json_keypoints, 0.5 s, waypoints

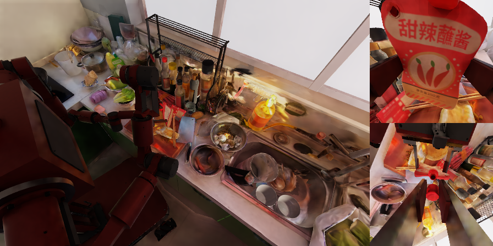R 462 34 298, 37 16 -92, 47 82 33, 16. L 495 55 187, 81 -59 6, -58 -80 -15, 83. Camera 252 -449 910, 33 45 -83, 80 -60 0
{"right": {"points": [417.7, 15.5, 408.1, 453.2, 19.5, 292.1, 470.2, 49.3, 304.0]}, "left": {"points": [398.5, 126.2, 179.7, 465.5, 14.1, 179.0, 524.9, 96.8, 194.6]}}

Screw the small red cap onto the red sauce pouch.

{"right": {"points": [417.0, 26.9, 382.4, 456.3, 36.6, 269.0, 465.7, 53.1, 275.4]}, "left": {"points": [398.6, 126.3, 179.3, 477.1, 30.2, 181.5, 513.6, 81.0, 191.0]}}
